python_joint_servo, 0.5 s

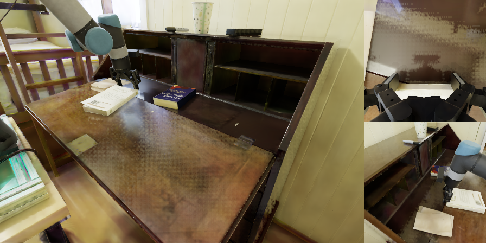R joints -189 -74 128 -155 -84 -28, 509 82 16, 21 8 -98, 33 -94 -1, 84. Camera 70 -665 294, 65 59 -47, 68 -73 2
arm.servo_j([-3.298, -1.297, 2.241, -2.707, -1.464, -0.482])
arm.gripper.move(0.084)

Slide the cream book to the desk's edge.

arm.servo_j([-3.331, -1.357, 2.312, -2.693, -1.477, -0.503])
arm.gripper.move(0.085)
